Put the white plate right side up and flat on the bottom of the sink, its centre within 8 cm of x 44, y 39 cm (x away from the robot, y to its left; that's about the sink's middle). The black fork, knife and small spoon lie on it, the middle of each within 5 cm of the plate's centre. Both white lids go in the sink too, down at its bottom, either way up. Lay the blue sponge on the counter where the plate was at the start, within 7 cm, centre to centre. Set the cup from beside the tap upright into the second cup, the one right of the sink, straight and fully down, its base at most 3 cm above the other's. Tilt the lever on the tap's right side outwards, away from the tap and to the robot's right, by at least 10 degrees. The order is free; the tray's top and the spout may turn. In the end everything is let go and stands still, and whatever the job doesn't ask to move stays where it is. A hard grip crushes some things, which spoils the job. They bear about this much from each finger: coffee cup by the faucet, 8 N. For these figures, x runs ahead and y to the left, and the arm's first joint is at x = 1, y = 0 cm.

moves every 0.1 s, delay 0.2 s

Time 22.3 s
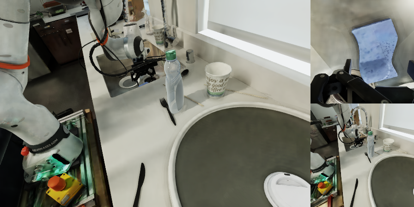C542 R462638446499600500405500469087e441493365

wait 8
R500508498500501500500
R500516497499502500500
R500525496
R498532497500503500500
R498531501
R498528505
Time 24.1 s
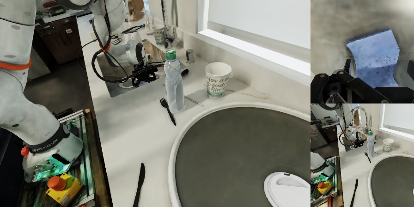C542 R461647443500600498404499472087e442497368

R501508509502500500460
R500507507502500500460
R500506505502500500465
R500504502501500501475
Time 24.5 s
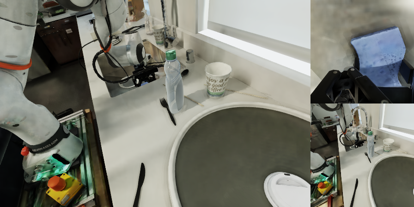C542 R462648445500600499404500472055e442498368

R500502501500500501477
R500502501500500501477
R500502501500500501477
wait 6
R500491501
R500481501
R499471500
R498462497
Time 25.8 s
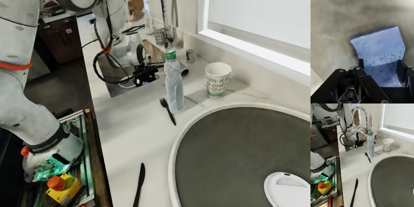C542 R462648446501600500404501472053e442498369

R498465493
R498473488
R495482485497498501490
R493488483497498502490
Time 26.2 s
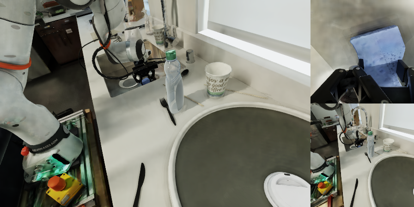C542 R463641449501600502403502474053e441496368

R492490483497498502490
R493490484497498502490
R495489486497498501490
R497491490
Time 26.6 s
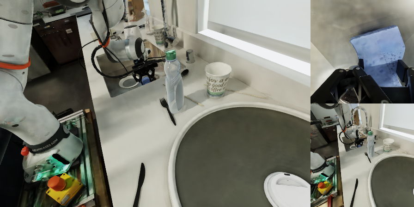C542 R463640448501600502404501474053e441494367

R498494495
R499498499
R499501501
R500502502
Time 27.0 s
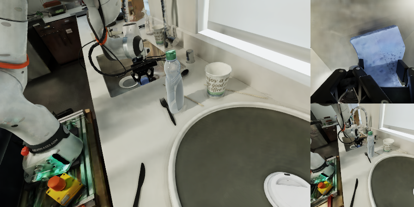C542 R462638445500600499404500472053e439492365

R501503502
R501502502
R501502502
R501502502
R501502502
R501502502
R501502502
R501502503
R501502503
R501502503
R502502503
R502501503
R501501502
